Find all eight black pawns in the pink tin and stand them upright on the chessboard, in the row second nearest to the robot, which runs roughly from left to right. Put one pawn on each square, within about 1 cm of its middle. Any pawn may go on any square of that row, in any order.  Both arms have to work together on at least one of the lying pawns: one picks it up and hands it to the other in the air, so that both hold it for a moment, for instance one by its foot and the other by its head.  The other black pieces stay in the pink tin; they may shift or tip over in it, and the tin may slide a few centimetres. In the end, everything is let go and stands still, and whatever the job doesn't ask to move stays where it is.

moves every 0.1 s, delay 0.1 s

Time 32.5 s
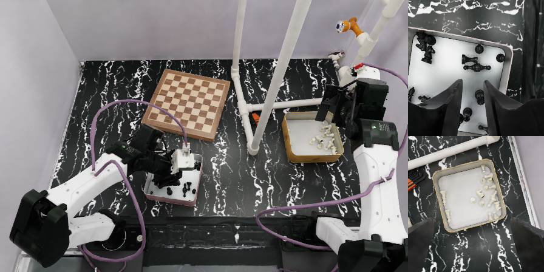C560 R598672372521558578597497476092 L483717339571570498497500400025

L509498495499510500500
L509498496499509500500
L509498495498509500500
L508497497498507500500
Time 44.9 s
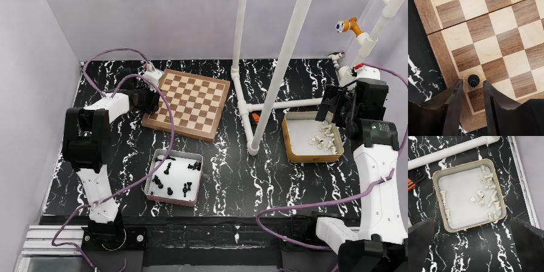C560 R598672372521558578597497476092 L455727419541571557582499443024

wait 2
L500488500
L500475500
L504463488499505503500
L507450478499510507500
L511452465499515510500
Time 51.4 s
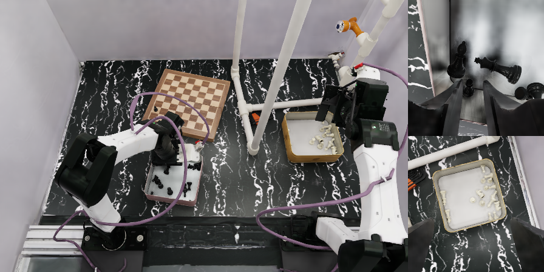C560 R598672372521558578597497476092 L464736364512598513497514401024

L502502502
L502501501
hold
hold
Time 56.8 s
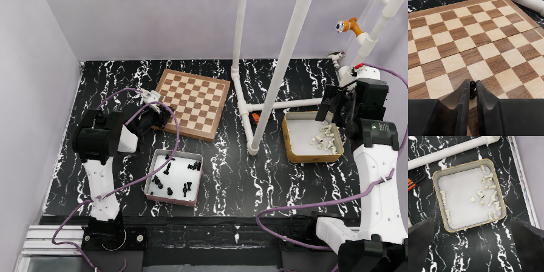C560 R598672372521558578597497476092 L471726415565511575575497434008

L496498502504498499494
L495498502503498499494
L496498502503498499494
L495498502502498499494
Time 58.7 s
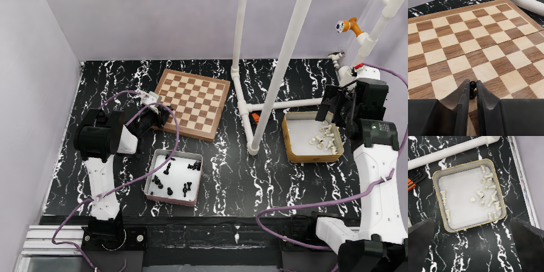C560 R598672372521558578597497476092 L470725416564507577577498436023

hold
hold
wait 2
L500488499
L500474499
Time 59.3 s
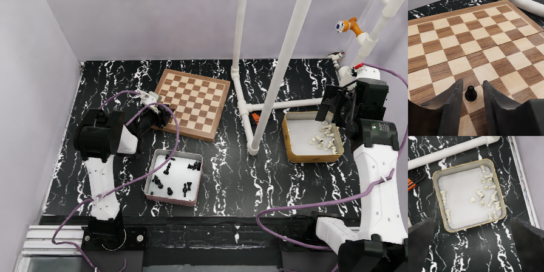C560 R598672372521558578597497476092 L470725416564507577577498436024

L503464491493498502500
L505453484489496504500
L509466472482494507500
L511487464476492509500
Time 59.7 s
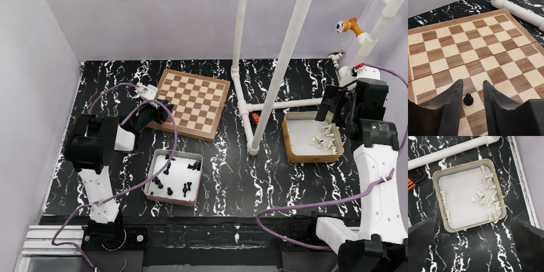C560 R598672372521558578597497476092 L471710414562510578579497438024

L509515459469491511500
L504532458465489512500
L501533460464489512500
L500524463466488512500
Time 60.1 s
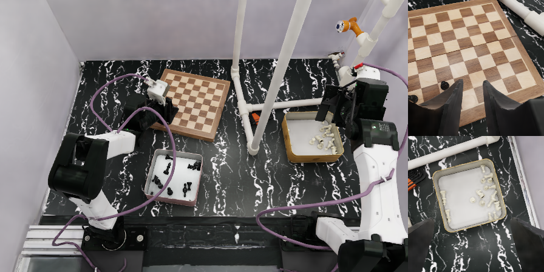C560 R598672372521558578597497476092 L475713402554536576583490446024

L500512469469488511500
L501503472472488511500
L500501471472488511500
L500502469472488511500
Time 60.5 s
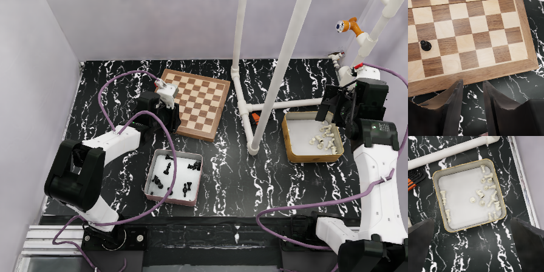C560 R598672372521558578597497476092 L478716394542561567589485457024

L499502467471488511500
L499505467471488511500
L499509465470488511500
L499512463469489512500
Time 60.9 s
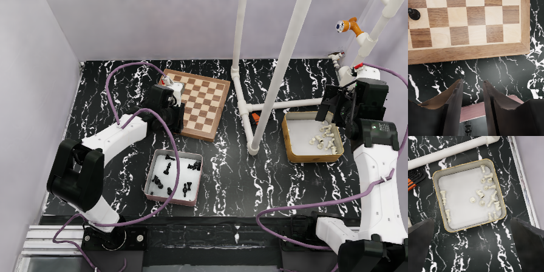C560 R598672372521558578597497476092 L480715387531578554594484469024

L499511460468489512500
L500507460469489512500
L501505458469489512500
L501505455469489512500
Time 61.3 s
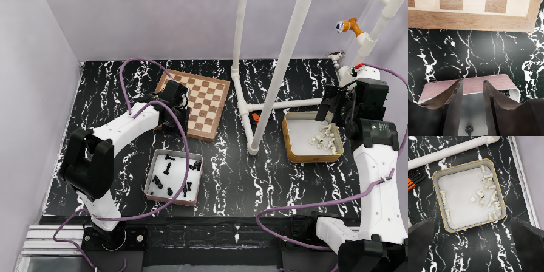C560 R598672372521558578597497476092 L482717378519593533597487482024

L501504454471489512500
L500502455474490511500
L499500459477492510500
L498497469483494507500
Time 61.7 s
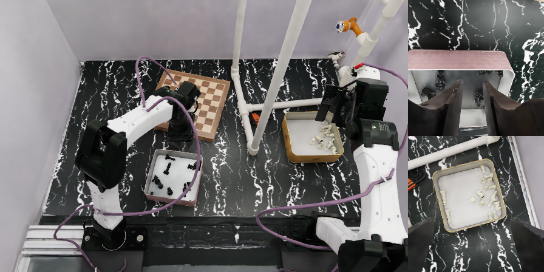C560 R598672372521558578597497476092 L484719368507599512599493492024

L498496474486495506500
L499496477488496504500
L502496478489497504500
L503496480489497503500
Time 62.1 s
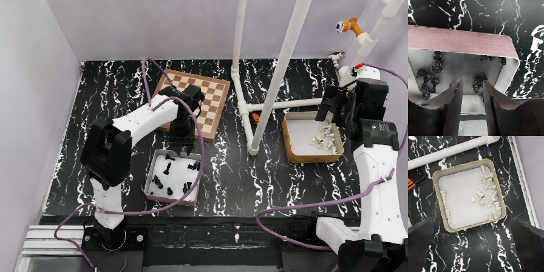C560 R598672372521558578597497476092 L484720363503600504600498497024

L503496481490498503500
L502496482490498503500
L502496482490498503500
L501495484491498502500
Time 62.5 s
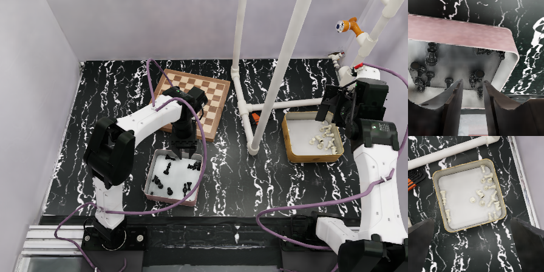C560 R598672372521558578597497476092 L485720361501600499600499499024

L500495487492499502500
L499494489494499501500
L500494491495500501500
L500495491495500501500
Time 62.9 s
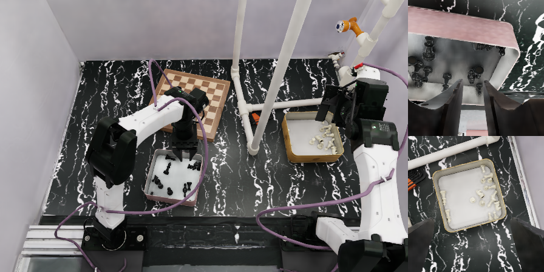C560 R598672372521558578597497476092 L485720359500600497600500501024

L499495491495500501500
L499496492496500501500
L499497494497500501500
L499499496
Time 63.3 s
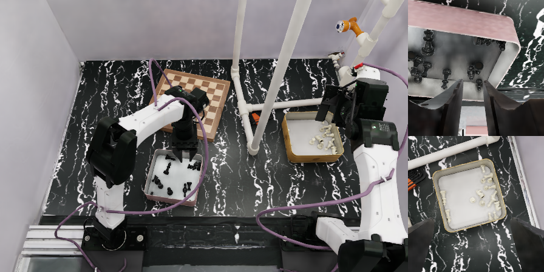C560 R598672372521558578597497476092 L485719358500600493600500501024

hold
hold
hold
hold
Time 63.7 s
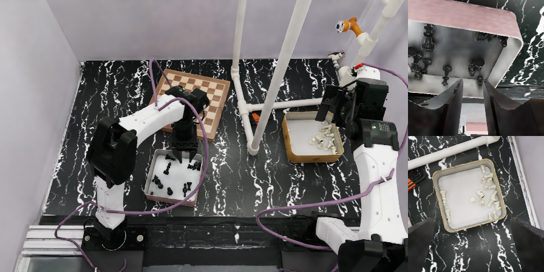C560 R598672372521558578597497476092 L485719357499600492600501501024

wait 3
L499511495
L497521489
L496533482
L497535481
L502523490503500498500
L505518495505500496500
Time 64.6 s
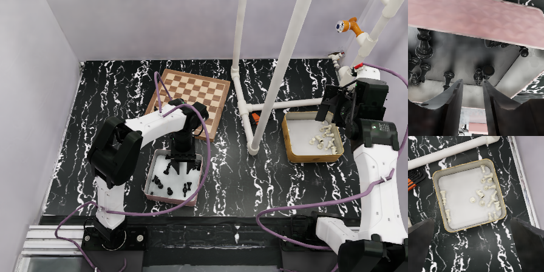C560 R598672372521558578597497476092 L482730349495599487600505500024

L506515498506500496500
L503513495504500496500
L502510494504500497500
L502508496504500497500
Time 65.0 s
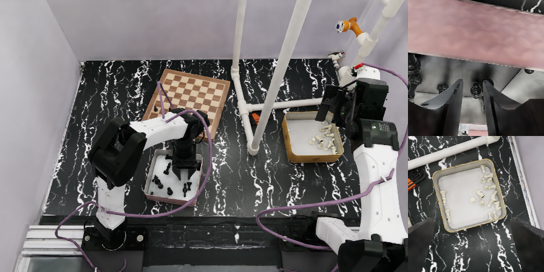C560 R598672372521558578597497476092 L483736348496599488600504500024

L502504497504500497500
L502500496503500497500
L501497494503499497500
L501496494503499498500
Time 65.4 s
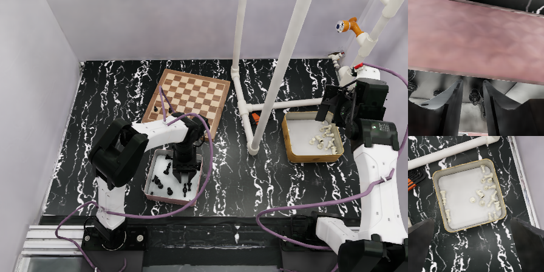C560 R598672372521558578597497476092 L484738347497599490600503500024

L500496492503500498500
L500496491
L499497492
L499496492
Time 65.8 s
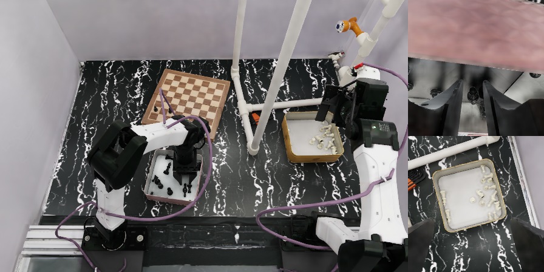C560 R598672372521558578597497476092 L484738345497599490600503500024

L499497492
L498497493
L498496495
L498496497
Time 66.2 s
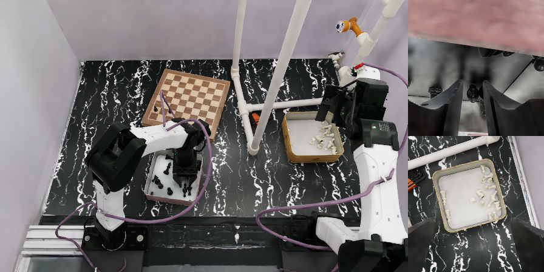C560 R598672372521558578597497476092 L484738343497600491600503500024

L499496498
L498496498
L498496498
L499496499
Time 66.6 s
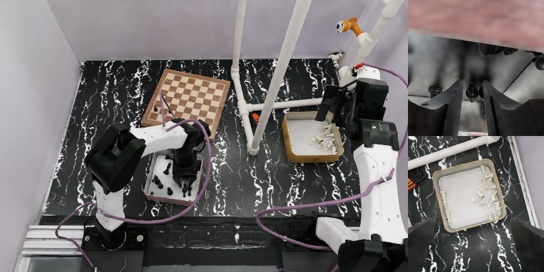C560 R598672372521558578597497476092 L484737343498600491600502500024

L500498500
hold
hold
hold
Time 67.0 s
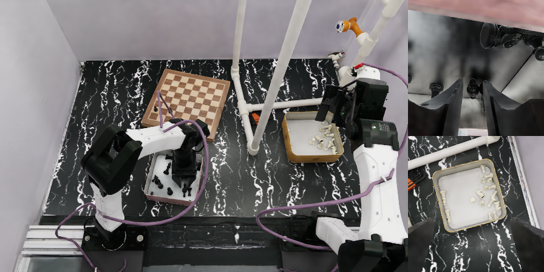C560 R598672372521558578597497476092 L484737343499600492600501500024

hold
hold
L500501500499500500476
L500501500499500500476
L499501500499500500485
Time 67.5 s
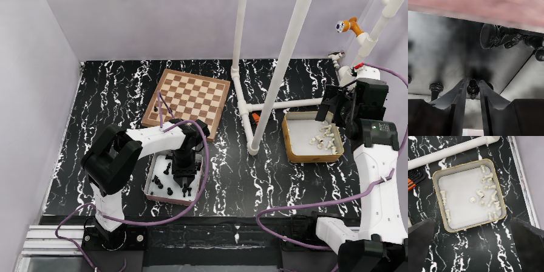C560 R598672372521558578597497476092 L484737343499600492600501500008

L499501500499500500494
L500501500499500500494
L500501499499500500494
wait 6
R488503492500500500460 L500497500
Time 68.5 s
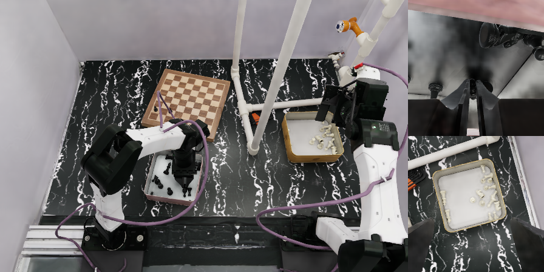C560 R598672372521558578597497476092 L484737342499600492600501500008

R476507483500500500460 L500493500
R469509477500500500460 L500491501
R467512471500502501470 L501486501
R471513470499505500475 L501482502
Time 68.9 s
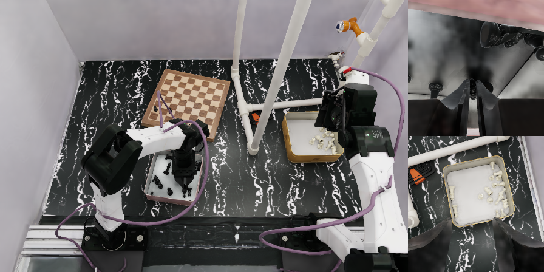C560 R588673367517557581598497482037 L484737342499600491600501500008

R472517469498507500487 L502478503
R481516475497508500500 L502479503
R484516474497509500500 L502476503
R484515473498510499500 L502472503
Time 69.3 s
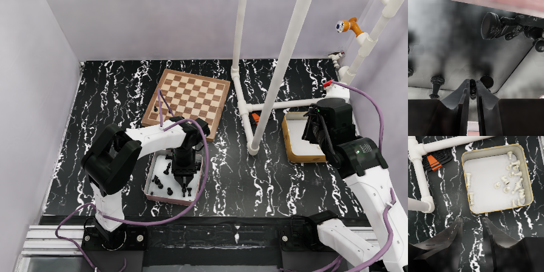C560 R577675361515557581599498483024 L484734342497599490600503500008

R477517469498508499500 L502468504503500498494
R485515474498509498500 L502470504503500498494
R489515475499511498500 L500470504503500498494
R489515475499512497500 L498470505503501499494
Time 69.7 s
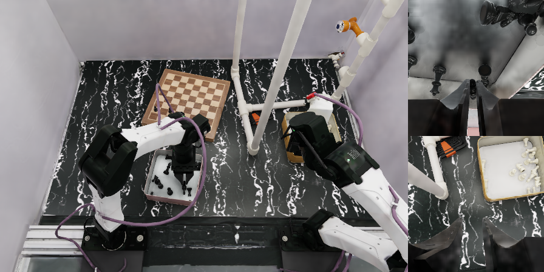C560 R566678353513558580599500484024 L484729342498600490600502500008

R481515472500510497500 L497467506504502499494
R488510478501510497500 L497470507504502498494
R489506482504509496500 L494470510505503498494
R486503485506508496500 L490470513506504498494
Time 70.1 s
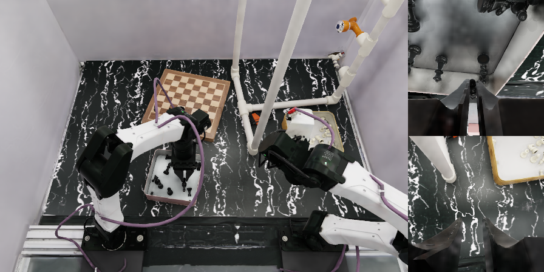C560 R556685346515562577599496484024 L484723343499600491600501498008

R481501484508505496500 L488470515506505499494
R479502488511499492500 L486469519508507498494
R482502491514494488500 L483469522509508498494
R483499495517489485500 L482472523509508499494
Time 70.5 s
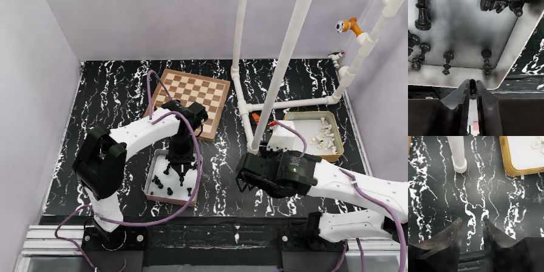C560 R545688340513558580599493488024 L482718347501600493600499494008

R483500498519487482500 L481473524509507499494
R484503500520485480500 L484475521508507500494
R482503501520484480500 L485477519507506500494
R481501502520482480500 L488480514506504500494
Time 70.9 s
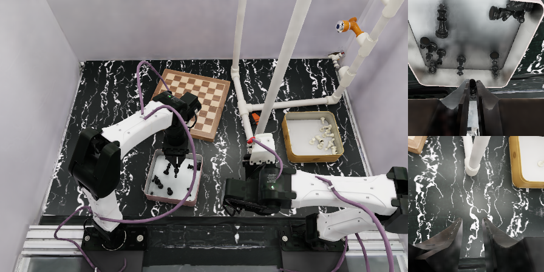C560 R538691337507547588598480502024 L479714352501600497599498489008

R480498503520481480500 L491484509505503500494
R481498504521481480500 L493487506504502500494
R480498503521480479500 L495488505505501500494
R480497503521480479500 L495488506505501500494
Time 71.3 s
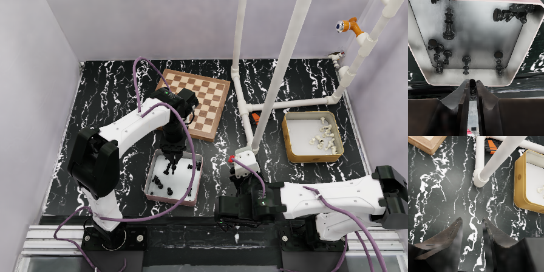C560 R532694337496535594591463518024 L477713353501600497599498487008

R479494502520480481500 L496488506505501500494
R479491501520481483500 L496489506505500499494
R477489500520481484500 L497491505504500499494
R476489499520481483500 L498495503
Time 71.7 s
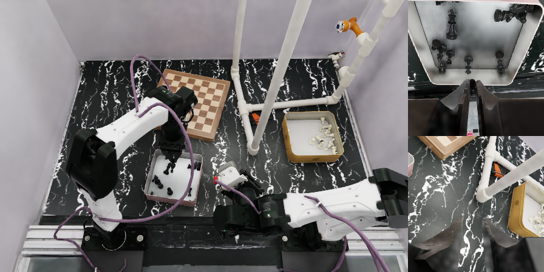C560 R526697337480524595577444530024 L476710354502600501599498487008

R476490499519481483500
R476488498518481485500 L501502500
R475490496517480486500 L501503500
R473494495516479485500 L501503500
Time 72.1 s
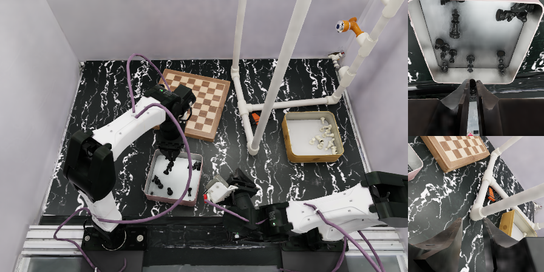C560 R521697338466514593560427532024 L476709355502600502599499486008

R472497494515478484500 L501503500
R472497493515477484500 L501503500
R473497493514477485500 L501503500
R473500493514477484500 L501503500
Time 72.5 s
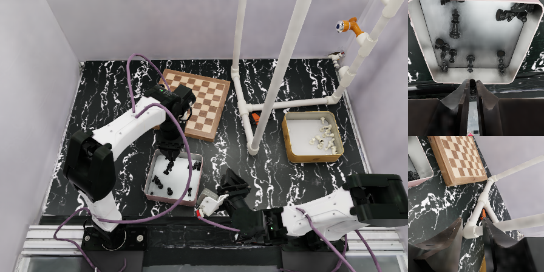C560 R514698336450510586540414532024 L476709355502600502599499486008

R474502494514477484500 L501502500
R473504495514477483500 L501502500
R474506494514477483500 L501502500
R472506493514477483500 L501502500
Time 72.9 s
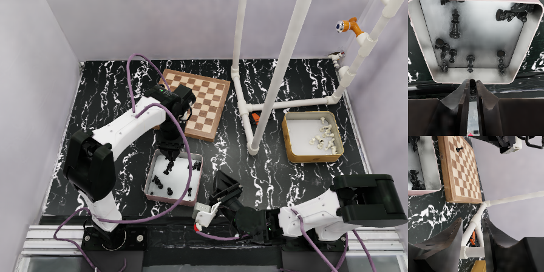C560 R507700336436510576518406528024 L476709355502600502599499486008

R471507492514476483500 L501502500
R469508492514476483500
R468509492514476484500
R465509491514476484500
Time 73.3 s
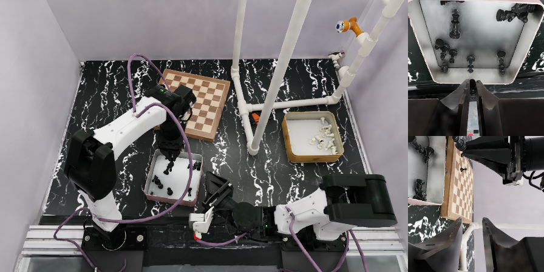C560 R500704335424515563496402518024 L476710355501600501599499486008

R462507491514476485500
R460502493513476487500
R461500495512478489500
R466502495510481489500
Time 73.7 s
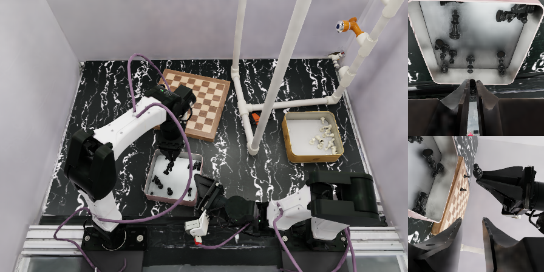C560 R491706335416521550479402504024 L476710355502600502599499486008

R472505497507486491500
R478505499504490494500
R483504502502493496500
R486503503502495497500
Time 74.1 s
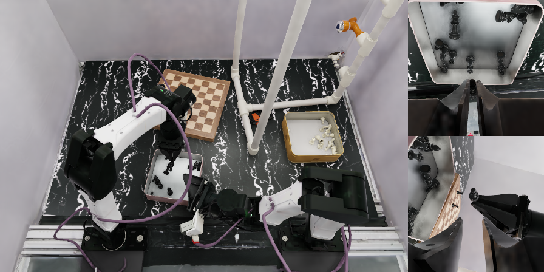C560 R485708336413524542472404497024 L476710355502600502599499486008

R487502504501496498500
R487501504501497499500
R488502504501497499500
R489501503
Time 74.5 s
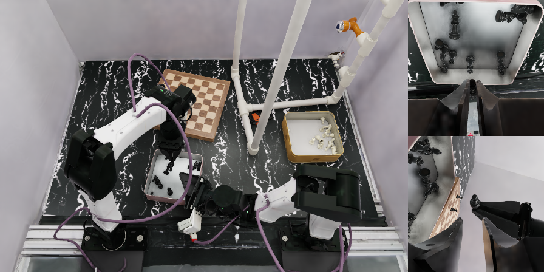C560 R482709337412526541470405495024 L476710355502600502599499486008

R492499502
R493497501
R494497500
R495497501
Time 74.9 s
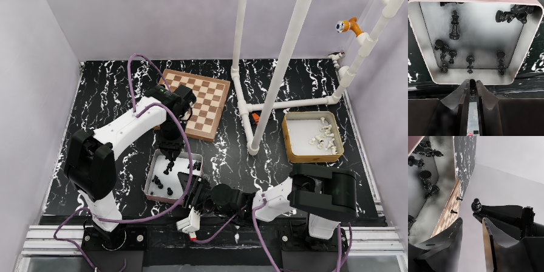C560 R481709338412526540469405494024 L476710355502600502599499486008

R495497500
R495497500
R496498500
R497499500
hold
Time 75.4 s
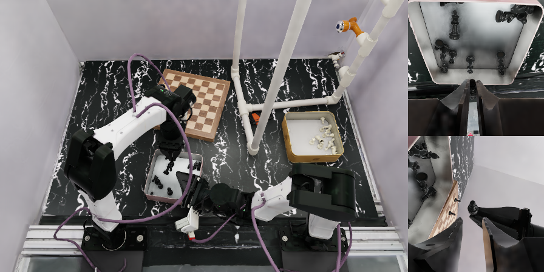C560 R480709338412525539470405494024 L476710355502600502599499486008

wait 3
R495502505
R490504509
R487505510
R488504509
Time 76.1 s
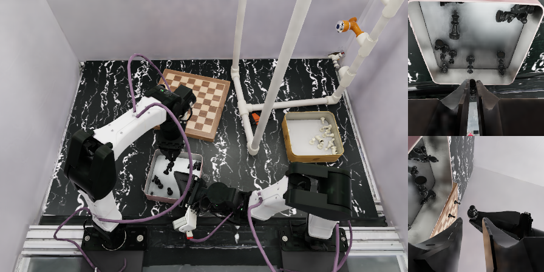C560 R477710340412526539469405494024 L476710355501600501599499486008

R492501505
R493499503
R493500503
R492500504
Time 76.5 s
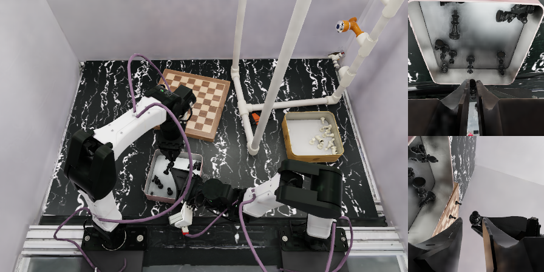C560 R475711342412526539469405494024 L476710355501600501599499486008

R492500505
R492500505
R495499503
R497500501
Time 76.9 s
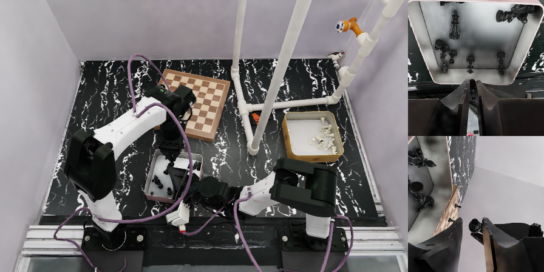C560 R473712344412526539469405494024 L476710355501600501599499486008

hold
R499498499
R500498499
R500498499
R500498499
R500498499
hold
R500498499
R500498499
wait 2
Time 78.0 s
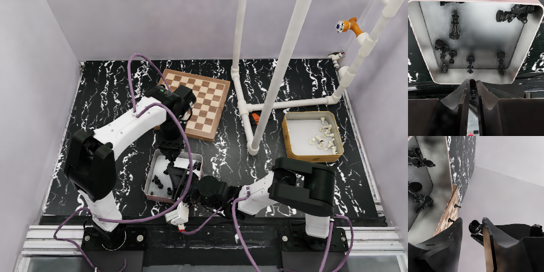C560 R473711344412526539470405494024 L476710355501600501599499486008

hold
hold
hold
hold
R500501499500500499476
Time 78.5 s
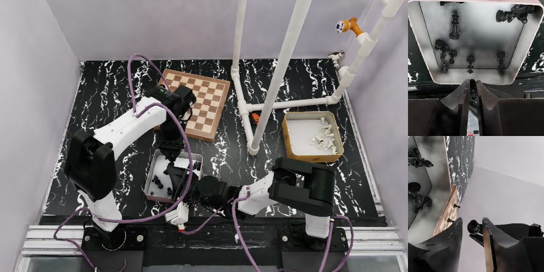C560 R473711344412525539470405494024 L476710355501600501599499486008

R500501499500500499476
R500501499500500500485
R500501499500500500493
R500501500500500500493
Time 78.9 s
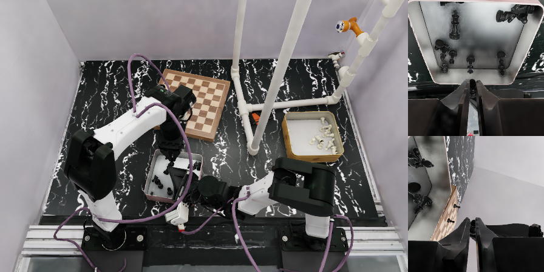C560 R473711344411525539470405494008 L476710355501600501599499486008

R500501499500500500493
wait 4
L501498513
L501497526501500500494
R501501501 L502497540509503497494
R501502502 L500495548517505493494
R501502501 L499493547524508490494
